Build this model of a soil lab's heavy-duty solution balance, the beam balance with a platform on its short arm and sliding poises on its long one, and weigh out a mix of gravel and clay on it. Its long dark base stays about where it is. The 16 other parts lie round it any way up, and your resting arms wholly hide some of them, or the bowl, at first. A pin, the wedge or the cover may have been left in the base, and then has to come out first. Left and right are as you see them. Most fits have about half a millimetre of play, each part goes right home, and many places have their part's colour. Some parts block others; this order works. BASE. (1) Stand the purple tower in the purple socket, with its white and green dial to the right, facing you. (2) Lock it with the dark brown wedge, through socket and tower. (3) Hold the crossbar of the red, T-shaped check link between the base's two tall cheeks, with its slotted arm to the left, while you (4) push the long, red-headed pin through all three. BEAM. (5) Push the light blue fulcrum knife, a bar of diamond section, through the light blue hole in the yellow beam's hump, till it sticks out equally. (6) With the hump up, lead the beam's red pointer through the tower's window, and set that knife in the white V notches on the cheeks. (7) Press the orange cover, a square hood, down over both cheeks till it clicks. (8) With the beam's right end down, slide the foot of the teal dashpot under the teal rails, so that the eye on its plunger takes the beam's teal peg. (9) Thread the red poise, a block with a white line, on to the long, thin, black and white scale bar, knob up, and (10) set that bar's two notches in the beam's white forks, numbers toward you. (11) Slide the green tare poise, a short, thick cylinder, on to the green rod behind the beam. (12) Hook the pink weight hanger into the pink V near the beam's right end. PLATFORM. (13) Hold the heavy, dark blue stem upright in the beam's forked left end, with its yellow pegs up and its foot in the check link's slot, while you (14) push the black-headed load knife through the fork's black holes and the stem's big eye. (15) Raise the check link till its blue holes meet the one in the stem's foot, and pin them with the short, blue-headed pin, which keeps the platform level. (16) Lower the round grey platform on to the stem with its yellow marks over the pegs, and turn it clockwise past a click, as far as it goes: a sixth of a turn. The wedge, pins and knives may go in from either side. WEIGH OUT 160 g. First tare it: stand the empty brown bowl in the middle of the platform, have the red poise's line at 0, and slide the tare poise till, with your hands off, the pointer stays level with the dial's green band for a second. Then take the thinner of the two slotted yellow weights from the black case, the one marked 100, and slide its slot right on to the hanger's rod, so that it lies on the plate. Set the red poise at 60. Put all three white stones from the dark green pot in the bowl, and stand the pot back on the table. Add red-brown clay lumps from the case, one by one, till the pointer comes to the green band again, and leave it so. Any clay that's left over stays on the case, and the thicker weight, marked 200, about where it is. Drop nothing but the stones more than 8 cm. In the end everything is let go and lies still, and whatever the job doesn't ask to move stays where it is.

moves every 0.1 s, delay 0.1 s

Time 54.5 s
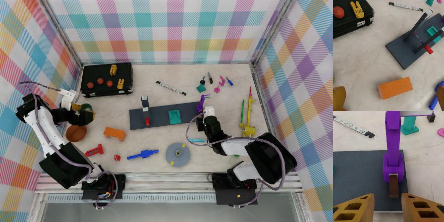C561 R546728370486549586599502515027 L413683353553564556583474450093

R506506493498502498500
R503502498
R502500499
hold
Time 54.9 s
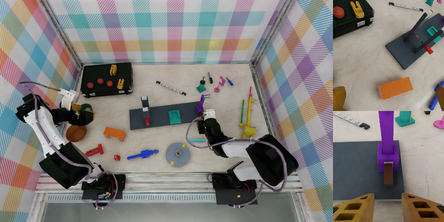C561 R547729368488550586599501514027 L413683353553564556583474450093

hold
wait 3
R485497497498499504506
R471494493496499508506
R470493494496499508500
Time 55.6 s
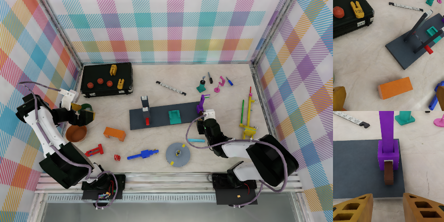C561 R546730367487552585599502514031 L413683353553564556583474450093

R466487497496500510500
R464485498496502512500
R457484495495501513500
R468487497496501510500
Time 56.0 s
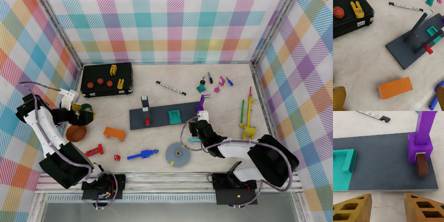C561 R534728363479554581598511517033 L413683353553564556583474450093

R470491497495502510500
R468493495493502510500
R457491493493501511500
R466493497494501509500
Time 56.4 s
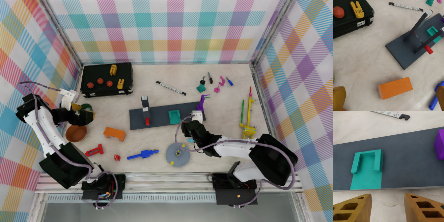C561 R524725360472555578596523518033 L413683353553564556583474450093

R468494497494501509500
R467495495493501509500
R456493492493500511500
R464493495494500509500
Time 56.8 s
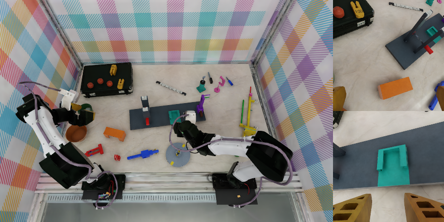C561 R513723358466557575593533517033 L413683353553564556583474450093

R465493495494500509500
R463494494493500509500
R453493491492499511500
R463494494494499509500
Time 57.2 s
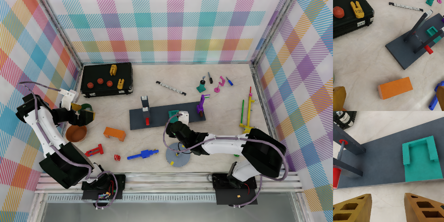C561 R502721355460557572589543515033 L413683353553564556583474450093

R464494494494499509500
R465496493493499508500
R460495492493498509500
R463495492494497508500
